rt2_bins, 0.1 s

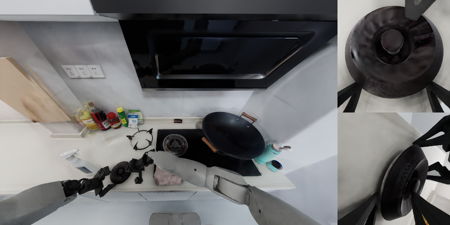R 372 330 28, -20 78 -59, -15 57 81, 46. L 325 431 20, 40 -46 -79, -77 -64 -2, 90. Base. Camera 155 62 756, 74 0 -67, 0 -100 0

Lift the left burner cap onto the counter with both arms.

0 129 125 124 128 128 128 128 126 130 126 128 128 128 0 128 128 128
